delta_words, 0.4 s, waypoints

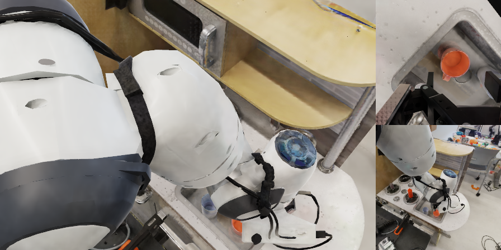R 148 841 311, -6 100 3, -100 -6 0, 69. Camera 898, 0 83 56, 100 0 0

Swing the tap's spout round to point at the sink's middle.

R right 51 up 8 near 1 tipaway 10 cw 2 tipleft 7 open 1
